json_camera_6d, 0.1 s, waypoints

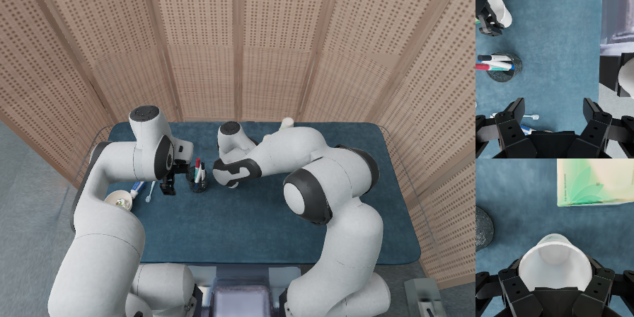R -24 77 1207, 0 54 84, 98 -16 10, 67. L -209 77 933, 3 56 83, -5 83 -56, 72. Camera 1145, -1 -53 -85
{"right": {"position": [-0.024, 0.077, 1.207], "rotation": [-0.188, -0.824, 0.534, 0.982, -0.159, 0.099], "gripper": 0.067}, "left": {"position": [-0.209, 0.077, 0.933], "rotation": [0.998, 0.027, -0.056, -0.054, 0.825, -0.562], "gripper": 0.072}}

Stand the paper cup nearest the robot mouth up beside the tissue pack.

{"right": {"position": [-0.019, 0.085, 1.231], "rotation": [-0.174, -0.828, 0.533, 0.985, -0.149, 0.089], "gripper": 0.067}, "left": {"position": [-0.230, 0.077, 0.942], "rotation": [0.999, 0.027, -0.041, -0.045, 0.848, -0.528], "gripper": 0.072}}
